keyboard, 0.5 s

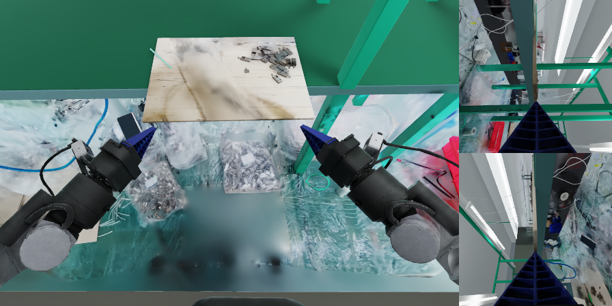R 177 470 334, -53 1 85, 0 100 -1, 0. L -168 469 325, 48 0 88, 0 -100 0, 0. Camera 984, 1 87 50, 100 -1 0

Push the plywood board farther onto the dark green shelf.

R> w52 L> a1 f1 w51
